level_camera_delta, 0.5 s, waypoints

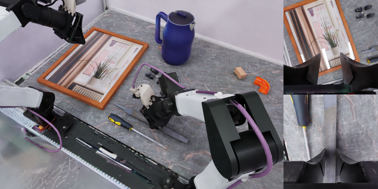R 40 698 418, -49 82 29, 53 1 85, 24. L -229 490 653, 53 66 53, 71 -1 -70, 48. Camera 716, 0 78 62, 100 0 0

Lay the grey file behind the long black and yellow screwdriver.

R499499500501500501530 L500500500500500500501
